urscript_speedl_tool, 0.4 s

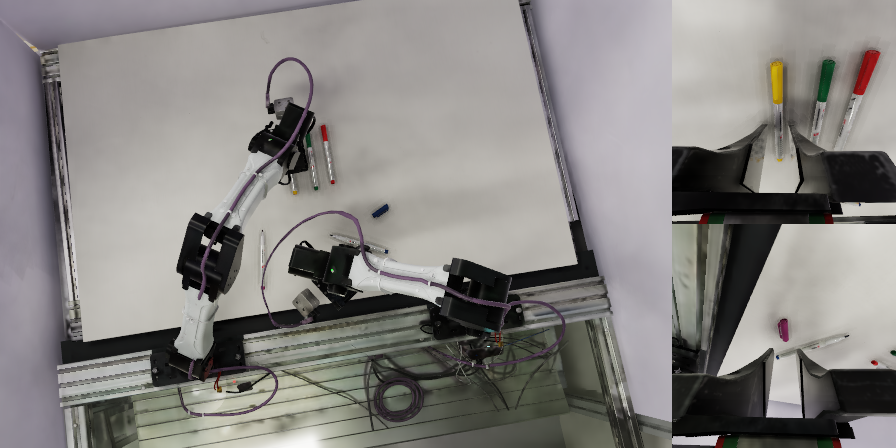R 42 1340 135, 1 100 -2, -69 2 72, 28. L -103 1373 377, -3 94 33, 98 -3 17, 31. Camera 1390, 0 99 17, 100 0 0

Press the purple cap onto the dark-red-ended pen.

speedl(in_tool([0.002, 0.003, 0.001, 0.00, 0.00, 0.00]), a=5) # right
rq_move(171) # right
speedl(in_tool([0.035, 0.007, -0.064, -0.07, 0.13, -0.03]), a=5) # left
rq_move(159) # left
